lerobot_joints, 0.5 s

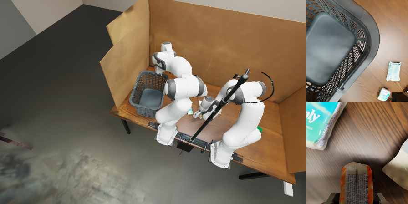R joints 35 22 1 -156 -25 179 50, 276 -5 45, 0 0 -100, 83 -56 0, 21. L joints 45 -19 -17 -135 -8 107 32, 370 420 379, -13 -13 -98, 70 -71 0, 77. Camera -515 193 1300, 50 20 -84, 37 -93 0
{"right_j1.pos": 34.8, "right_j2.pos": 22.5, "right_j3.pos": 1.2, "right_j4.pos": -156.3, "right_j5.pos": -25.0, "right_j6.pos": 178.6, "right_j7.pos": 49.6, "right_grip.pos": 27, "left_j1.pos": 44.8, "left_j2.pos": -19.2, "left_j3.pos": -17.2, "left_j4.pos": -135.5, "left_j5.pos": -8.5, "left_j6.pos": 106.5, "left_j7.pos": 32.2, "left_grip.pos": 98}

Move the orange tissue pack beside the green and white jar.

{"right_j1.pos": 15.3, "right_j2.pos": 9.0, "right_j3.pos": 18.1, "right_j4.pos": -161.5, "right_j5.pos": -15.5, "right_j6.pos": 169.8, "right_j7.pos": 36.7, "right_grip.pos": 22, "left_j1.pos": 44.8, "left_j2.pos": -19.2, "left_j3.pos": -17.2, "left_j4.pos": -135.5, "left_j5.pos": -8.5, "left_j6.pos": 106.5, "left_j7.pos": 32.2, "left_grip.pos": 100}
